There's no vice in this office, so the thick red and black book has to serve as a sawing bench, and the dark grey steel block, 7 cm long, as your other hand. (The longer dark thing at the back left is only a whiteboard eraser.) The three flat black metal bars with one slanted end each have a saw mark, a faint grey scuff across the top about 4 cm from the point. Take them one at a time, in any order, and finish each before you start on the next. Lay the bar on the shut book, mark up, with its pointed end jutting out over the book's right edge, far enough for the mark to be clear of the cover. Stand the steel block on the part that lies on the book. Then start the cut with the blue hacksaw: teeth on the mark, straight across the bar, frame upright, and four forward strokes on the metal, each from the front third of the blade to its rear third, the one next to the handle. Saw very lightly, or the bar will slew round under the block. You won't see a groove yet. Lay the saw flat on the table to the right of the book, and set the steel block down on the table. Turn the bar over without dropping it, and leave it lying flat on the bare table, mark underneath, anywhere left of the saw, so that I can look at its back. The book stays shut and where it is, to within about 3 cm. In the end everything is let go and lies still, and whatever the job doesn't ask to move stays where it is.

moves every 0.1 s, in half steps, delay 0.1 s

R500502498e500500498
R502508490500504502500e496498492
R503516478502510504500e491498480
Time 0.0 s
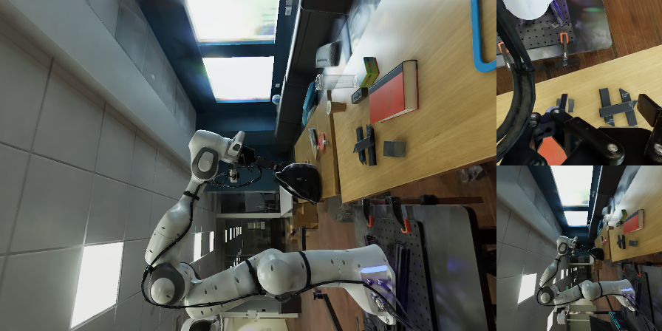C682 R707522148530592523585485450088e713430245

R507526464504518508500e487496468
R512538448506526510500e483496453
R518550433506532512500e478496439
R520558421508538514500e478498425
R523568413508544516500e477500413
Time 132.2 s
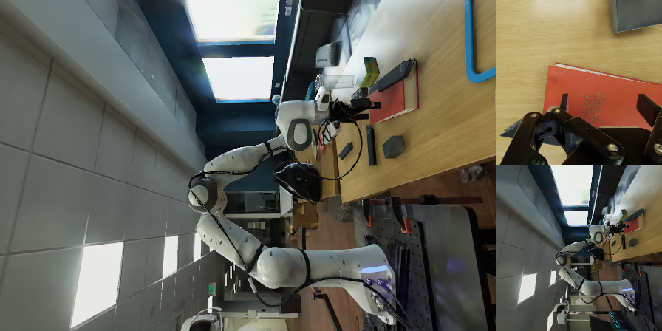C682 R670605110499600501596501471087e707454177

R540482551498560498500
R540482551498560498500
R538484553498560498500
R538484553498560498500
R538484551498560498500
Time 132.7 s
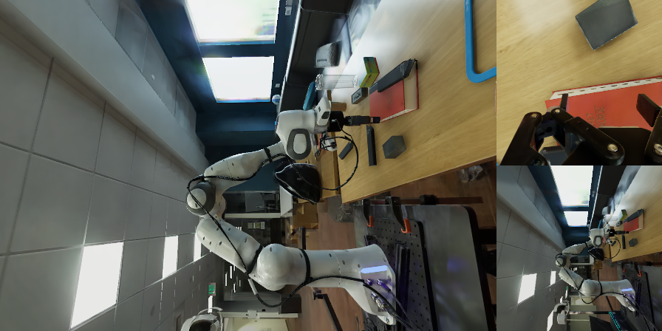C682 R676606117499600501576501435087e712451180

R538484551500558498500
R540484551500558498500
R540484551498560498500
R540484551498560498500
R538484553498560498500
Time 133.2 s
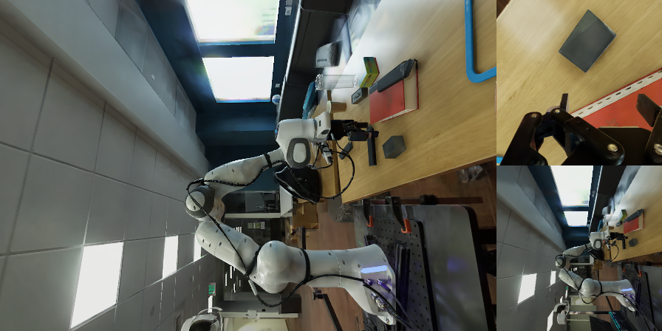C682 R682606123499600501548501413087e717450182

R538484553498560498500
R538484551498560498500
R538484551498560498500
R538484551498560498500
R535502547498554498500
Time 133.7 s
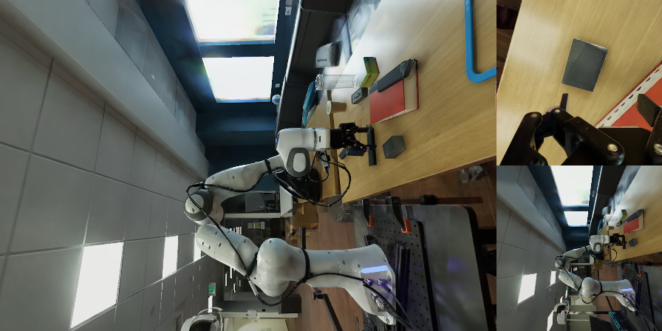C682 R687606128499600501517501402087e721449184

R531518543498548498500
R521546531500532498500
R511566522500520498500
R500576514500510500500
R492570508
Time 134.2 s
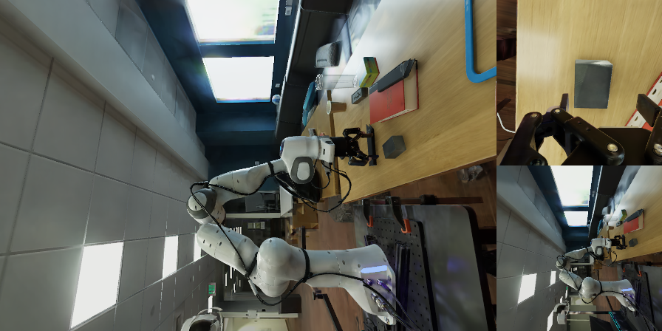C682 R692612132500600500494500400087e723451182

R490560504
R492548500
R494538500
R496532500
R496526502
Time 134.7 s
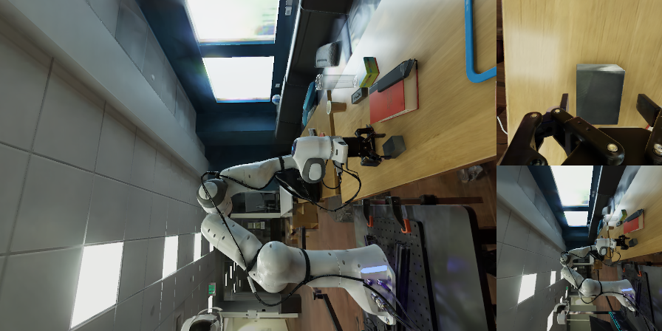C682 R692622133499600501493500400087e720458174

R496522502
R494518504
R496510510
R496502516
R496498514
